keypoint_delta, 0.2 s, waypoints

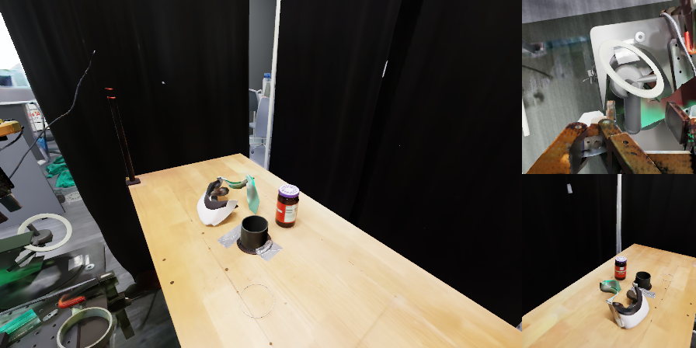R -553 319 385, 32 95 3, 40 -10 -91, 52. Camera 480, 2 46 89, 100 -4 0

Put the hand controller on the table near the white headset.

R488497492495503489496501500
